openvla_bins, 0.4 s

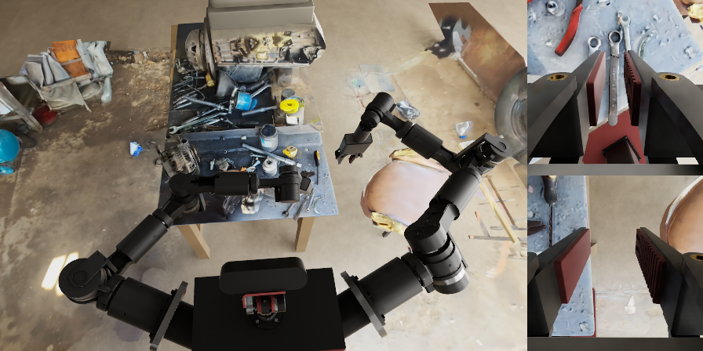R 340 -63 1345, 2 31 95, 100 -8 0, 39. L 161 63 1285, 25 22 94, 88 36 -31, 16. Camera 1271, -2 -50 -87

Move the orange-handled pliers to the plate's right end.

128 128 128 128 128 128 120 62 78 121 132 149 183 98
